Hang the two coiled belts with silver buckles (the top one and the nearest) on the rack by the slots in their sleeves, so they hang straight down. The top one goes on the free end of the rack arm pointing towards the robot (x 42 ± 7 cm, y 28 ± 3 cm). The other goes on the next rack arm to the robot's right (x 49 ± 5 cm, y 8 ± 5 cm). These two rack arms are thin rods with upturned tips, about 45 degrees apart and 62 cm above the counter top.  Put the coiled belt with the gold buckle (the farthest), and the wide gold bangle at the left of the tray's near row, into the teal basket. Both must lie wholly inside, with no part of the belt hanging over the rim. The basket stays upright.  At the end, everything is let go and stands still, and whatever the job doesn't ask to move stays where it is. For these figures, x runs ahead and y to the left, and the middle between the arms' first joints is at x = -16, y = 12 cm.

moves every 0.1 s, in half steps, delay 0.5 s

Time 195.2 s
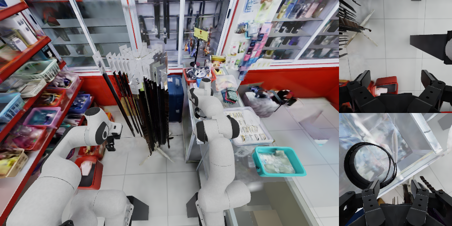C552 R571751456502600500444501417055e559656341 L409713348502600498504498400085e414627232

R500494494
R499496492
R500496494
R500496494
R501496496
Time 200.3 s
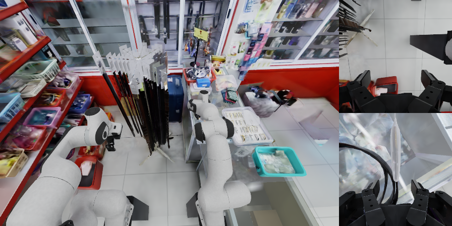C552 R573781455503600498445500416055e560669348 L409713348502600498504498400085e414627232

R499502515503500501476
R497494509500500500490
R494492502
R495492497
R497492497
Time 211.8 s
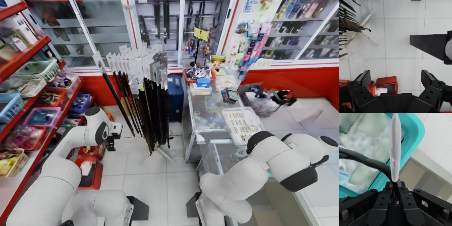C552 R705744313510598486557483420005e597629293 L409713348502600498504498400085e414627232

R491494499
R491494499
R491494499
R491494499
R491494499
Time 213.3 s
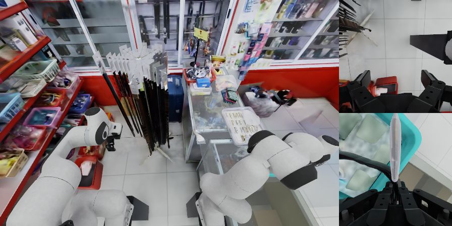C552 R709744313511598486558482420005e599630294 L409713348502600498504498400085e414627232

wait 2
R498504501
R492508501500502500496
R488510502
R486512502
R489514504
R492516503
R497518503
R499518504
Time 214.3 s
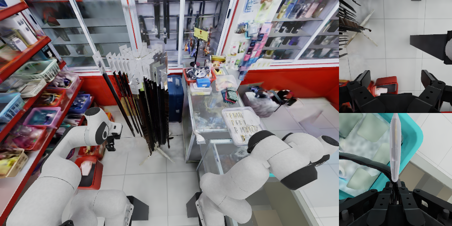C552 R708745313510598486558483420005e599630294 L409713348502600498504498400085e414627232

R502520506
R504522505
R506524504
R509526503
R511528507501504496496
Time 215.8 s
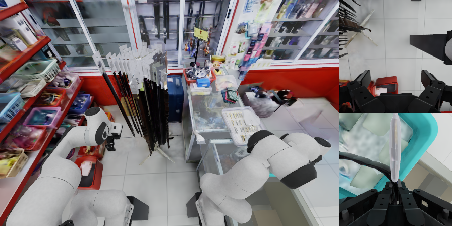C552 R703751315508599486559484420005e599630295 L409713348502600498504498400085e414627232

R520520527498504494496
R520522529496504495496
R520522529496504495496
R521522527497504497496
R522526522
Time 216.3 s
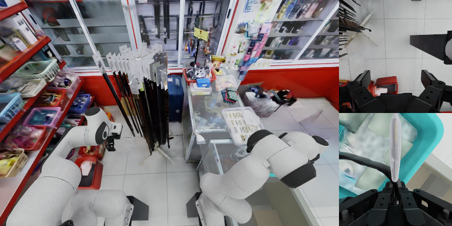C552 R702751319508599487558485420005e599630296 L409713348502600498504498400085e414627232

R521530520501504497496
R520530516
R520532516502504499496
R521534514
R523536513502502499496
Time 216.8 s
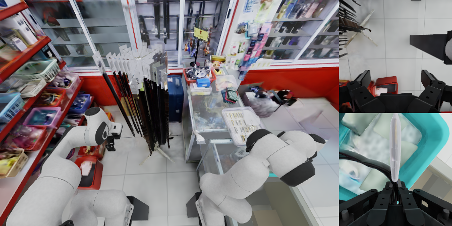C552 R701752322509599487558484420005e599631297 L409713348502600498504498400085e414627232

R523538511504500499496
R525538511
R524538509504498499496
R523538507503500501496
R523538507504500501496
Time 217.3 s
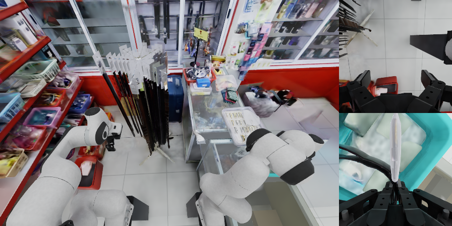C552 R701755323507599489557487419005e600632298 L409713348502600498504498400085e414627232

R524538509
R524538509504500501496
R524538509
R524538509504498501496
R526538508504498501496
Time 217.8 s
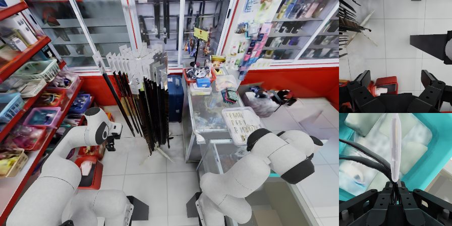C552 R700758324505600492557490418005e602633299 L409713348502600498503498400085e414627232

R524540509507498502496
R526540508
R526540508504500501496
R524540509504500501496
R524540509504500501496
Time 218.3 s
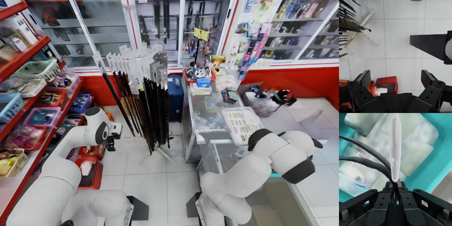C552 R700762325502600495557494418005e604635299 L409713348502600498503498400085e414627232

R523534507
R525528504
R525524504
R525520504
R523520505
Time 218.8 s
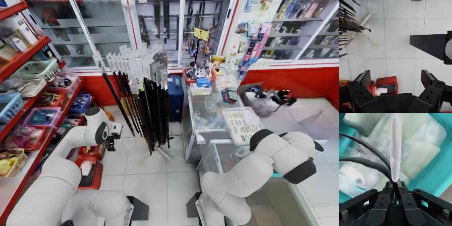C552 R700765326500600499558499418005e606636300 L409713348502600498503498400085e414627232

R520520504
R515516501
R509510501
R504502501
hold
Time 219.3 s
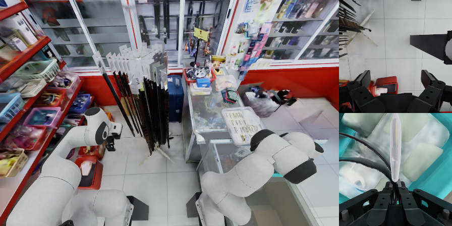C552 R701767326500600500558500418005e608637300 L409713348502600498503498400085e414627232

R494498500
R494498500
R494498500
R493498498
R493498498
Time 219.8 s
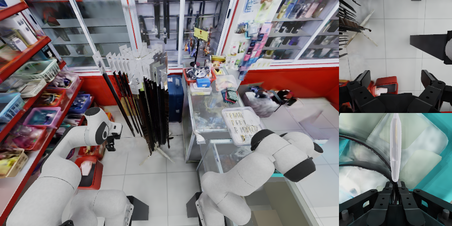C552 R704769327501600499558499418005e610639302 L409713348502600498503498400085e414627232

R493498498
R493498498
R493498498
R493498498
R495498497
R495498497
R495498497
R495498497
R495498497
R496498499
R497498499
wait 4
R502498499500500500514
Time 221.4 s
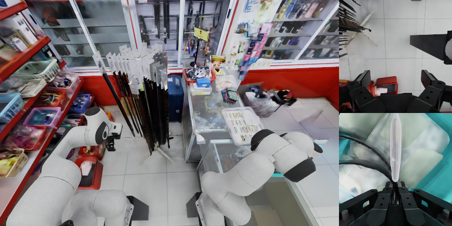C552 R703769327500600500558499418005e609639302 L409713348502600498503498400085e414627232

R502498499500500500513
R502498499500500500512
hold
hold
hold
hold
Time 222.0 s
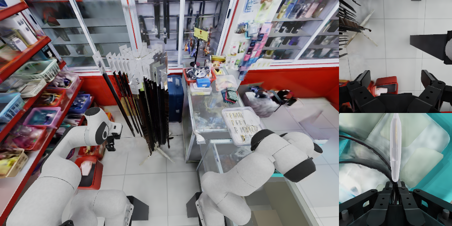C552 R703769327500600500558500418016e609639301 L409713348502600498503498400085e414627232

hold
hold
hold
hold
R500466500
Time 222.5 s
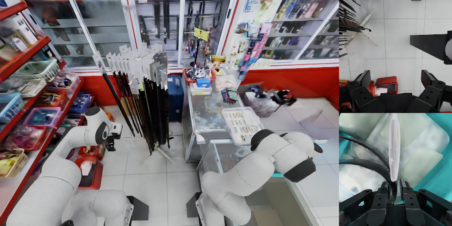C552 R703769327500600500558500418017e609638301 L409713348502600498503498400085e414627232

R500432500
R501400502
R502380499
R497382505
R491394511
R479422532495490497500
R468446551493478498500
R459476566493470498505
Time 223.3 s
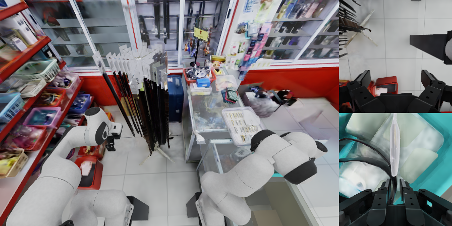C552 R703759327499600502558502418017e605635298 L409713348502600498503498400085e414627232

R452498577493464498505
R454510570492464496505
R453516568492464496500
R453516568494462496500
R458512564496464495500
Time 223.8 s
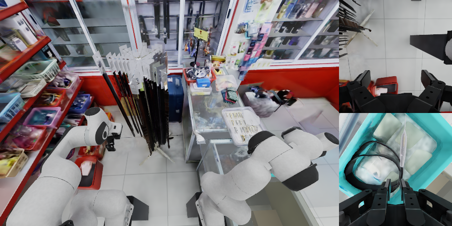C552 R699742333499600503565503424018e598630294 L409713348502600498503498400085e414627232

R457512569496464495505
R458512571496462493505
R459514568496464493505
R458516571497464492500
R459520573497462492500
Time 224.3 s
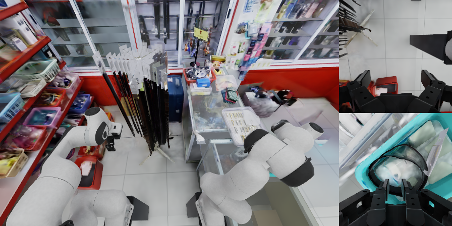C552 R689744348497600502580503440023e595629296 L409713348502600498503498400085e414627232

R464520569497464492500
R464528571496464493500
R466534575496462493500
R471540571496464493500
R474550574496464493500
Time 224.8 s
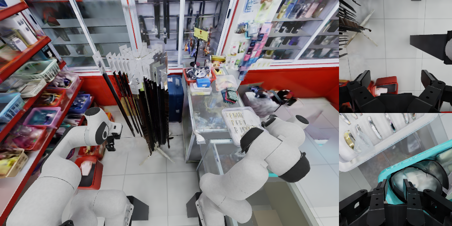C552 R679745362497600502592503460028e594629299 L409713348502600498503498400085e414627232

R476556575496464493500
R482556573497466492500
R494546559497476492500
R501542552497478492500
R505538547496480493500
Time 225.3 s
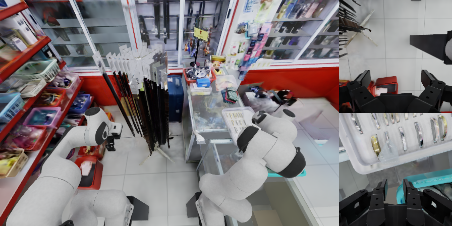C552 R669747374497600501598503482028e592630302 L409713348502600498503498400085e414627232

R504536545497482492500
R504534545497484492500
R505534540497486492500
R508532537497488492500
R509530535498488494500
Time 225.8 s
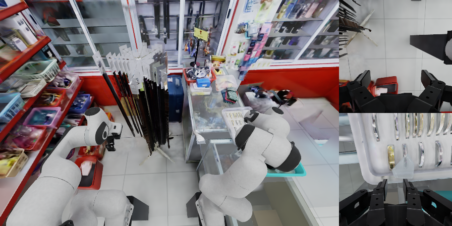C552 R663752382497600501600503497028e593632306 L409713348502600498503498400085e414627232

R509530533498490494500
R509530533498490494500
R510528530498492494500
R511526528497494492500
R514524525497496492500
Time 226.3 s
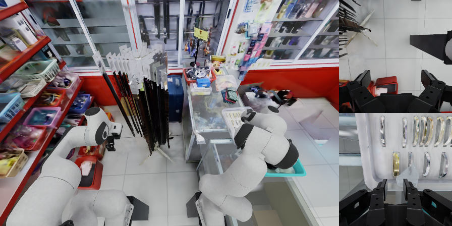C552 R661755387497600501600503506028e593634309 L409713348502600498503498400085e414627232

R516522522497496492500
R517522520498498494500
R516522518498498494500
R516522518498498494500
R514520516498498494500
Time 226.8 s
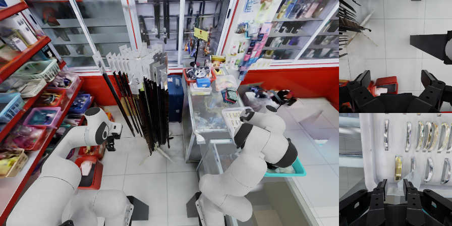C552 R660756389497600501599503510028e594635310 L409713348502600498503498400085e414627232

R509516514
R505508509
hold
R499494498
R499492496
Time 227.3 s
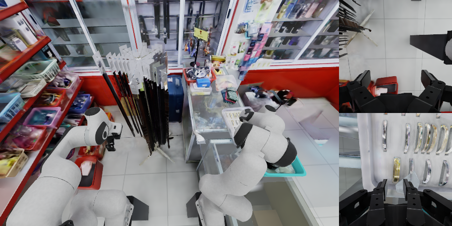C552 R661758390499600501599501512028e595636311 L409713348502600498503498400085e414627232

R498494494
R497494492
R497494492
R497494492
R497494492
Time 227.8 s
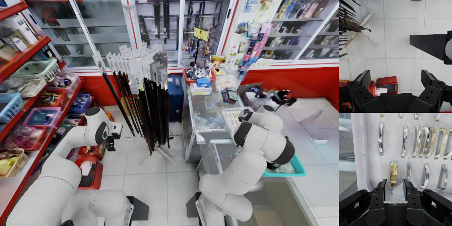C552 R662760392500600500599500511028e596637313 L409713348502600498503498400085e414627232

R496494493
R496494493
R496496493
R494498494
R494500496
R497500497
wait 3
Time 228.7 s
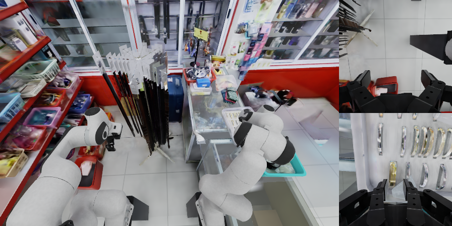C552 R662759392500600500599499511028e595637313 L409713348502600498503498400085e414627232

R499506504500502500500
R498510507
R497514511500504500500
R499520515500506500500
R499522517500506500500
R502528518500506500500
R504532520500506500500
R507536521500506500500
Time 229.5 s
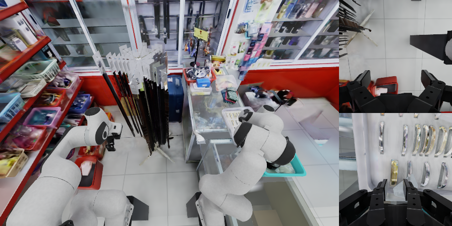C552 R662759391500600500599500511028e595637313 L409713348502600498503498400085e414627232

R508540523500506500500
R511538526502506499500
R513540525
R514540525
R514540525
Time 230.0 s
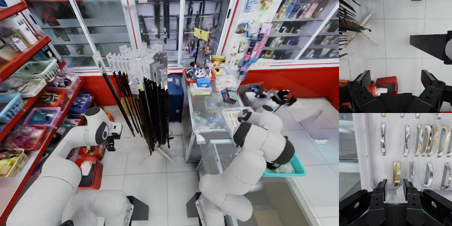C552 R660760392500600499600500507028e595637313 L409713348502600498503498400085e414627232

R514540523
R514540523
R512540523
R512540523
R512540523
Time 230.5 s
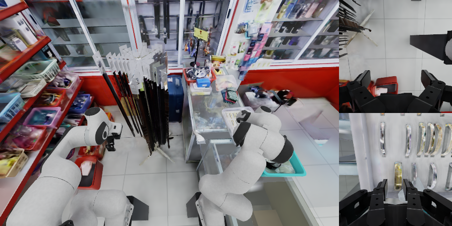C552 R659764392500600499600500506028e596638315 L409713348502600498503498400085e414627232

R512540523
R512540523
R512534523
R512530523
R513524525
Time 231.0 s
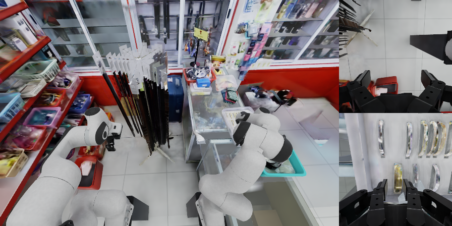C552 R659767392500600499600500506028e597640316 L409713348502600498503498400085e414627232

R513520525
R513520525
R513520525
R509520522503502501472
R506518517501502502472
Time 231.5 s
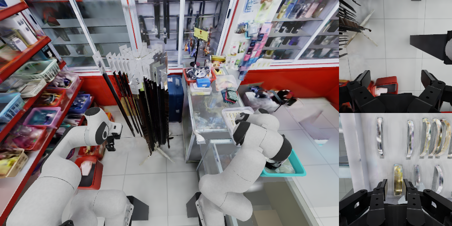C552 R660770392500600499600500506028e597641317 L409713348502600498503498400085e414627232

R502510512501502502475
R498504507501502502486
R496504501501500502485
R494504500501500502485
R494504500
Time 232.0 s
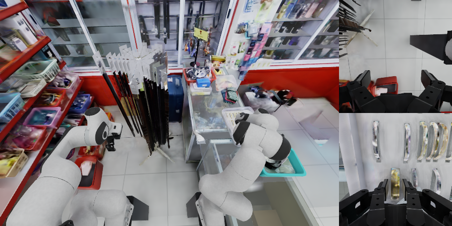C552 R661772394501600499600499505015e598642319 L409713348502600498503498400085e414627232

R494504500
R494504500
R494504500
R494504500
R496504499
R496504499
R496504499
R496504499
R496504499
R496504499
R496504499
R494494496
R493482492501500497490
R491468490500500494490
R488454489501500489490
R484430490501500485490
R480408492501498483490
R483376487501498483490
R487352481499498485490
R511366452499500484490
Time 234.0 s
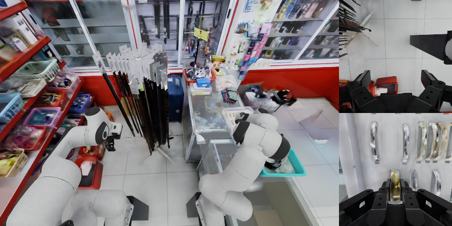C552 R661772395501600500600499504015e598643319 L409713348502600498503498400085e414627232

R535392421496502480490
R553420400494502477490
R538452410494502483490
R537458414496502480490
R540456417497500478490
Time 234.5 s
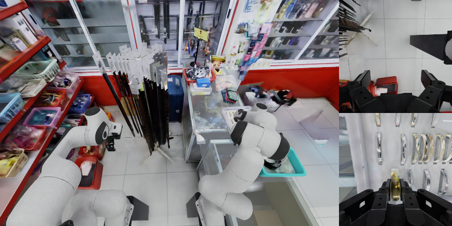C552 R660756400508600502600491504015e593638316 L409713348502600498503498400085e414627232

R549448412498502475490
R532450426500500481490
R533450422500500481490
R536450418499500479490
R544450410501502477490
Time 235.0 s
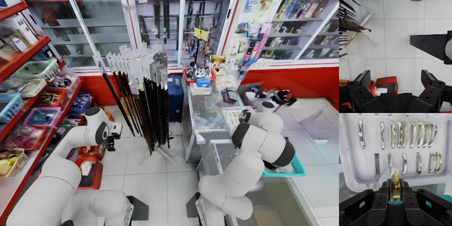C552 R671748389520598500598480502015e591633309 L409713348502600498503498400085e414627232

R550456401499502479490
R551462399500500481490
R549466400501500483490
R549472400501500485490
R549476400502500487490
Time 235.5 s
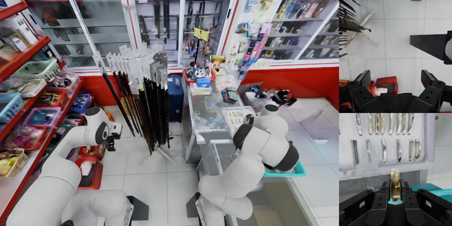C552 R681744381530595499595470500015e590631306 L409713348502600498503498400085e414627232

R548478402500500487490
R527480424499498490490
R528480425499496490490
R532482424501496489490
R542484417500496487490
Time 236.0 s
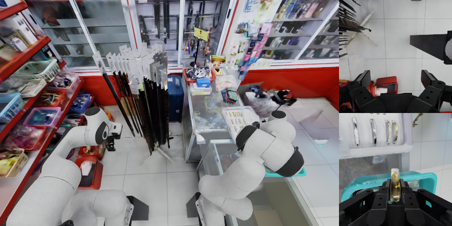C552 R696741366541591499591459498015e592630302 L409713348502600498503498400085e414627232

R531486427499496490490
R534490425499496490490
R539492426499496490490
R550494420498496488490
R537496433497496491490
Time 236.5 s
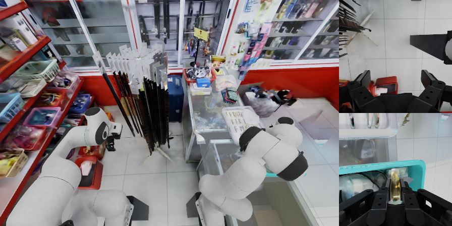C552 R705740355547588499588453497015e594630300 L409713348502600498503498400085e414627232

R541504432496496489490
R544510431496496489490
R544512435496496489490
R536534444497496491490
R528550457498498494490
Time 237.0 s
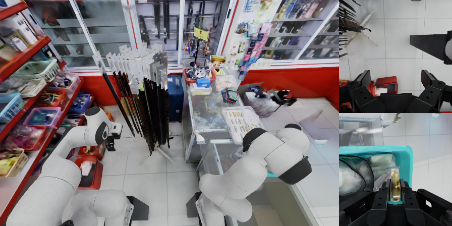C552 R715739343552585498585448495015e596630298 L409713348502600498503498400085e414627232

R517544473
R510546484
R507540489
R504534488
R504530486
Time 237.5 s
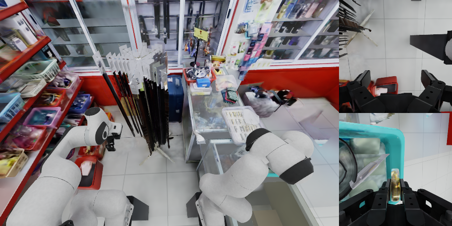C552 R722744334556583498582444497015e601633300 L409713348502600498503498400085e414627232

R502524487
R501510489
R499506492
R499502492
R499504490
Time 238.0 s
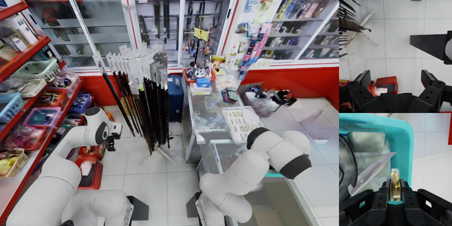C552 R723754333556583498583444496015e605637304 L409713348502600498503498400085e414627232

R499508490
R499510490
R499506490
R499500490
R499494490
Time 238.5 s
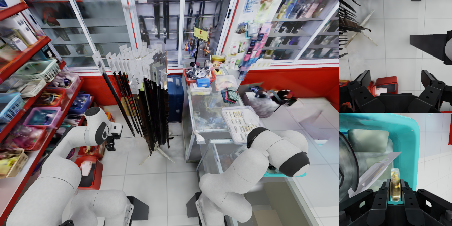C552 R723758333556583498583444496015e607640306 L409713348502600498503498400085e414627232

R499490490
R499488490
R497490491
R496492493
R492494496
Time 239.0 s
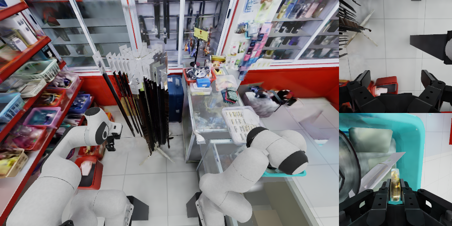C552 R723760333556583498583444496015e608641308 L409713348502600498503498400085e414627232

R491496499
R491496499
R491496499
R493496498
R492496496
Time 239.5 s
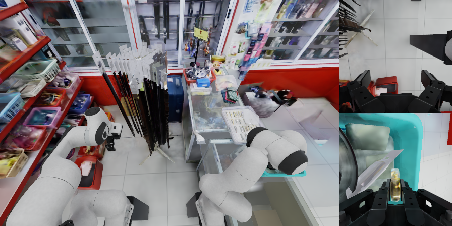C552 R724759332558582498582442497015e608641308 L409713348502600498503498400085e414627232

R493496498
R495496497
R496496499
hold
hold
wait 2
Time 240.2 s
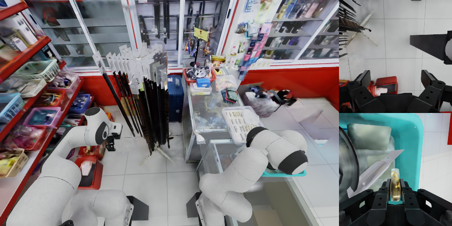C552 R723759332557582498582443497015e608641308 L409713348502600498503498400085e414627232

hold
R503502501500498500515
R502502499500498500515
R502502499500498500515
R502502499500500500507
hold
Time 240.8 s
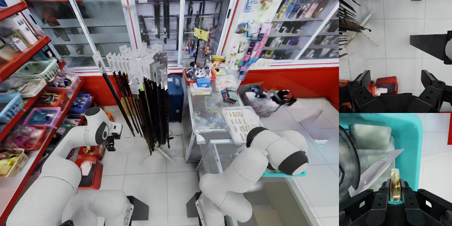C552 R723759332557582498582443497015e607640307 L409713348502600498503498400085e414627232

hold
hold
hold
hold
hold
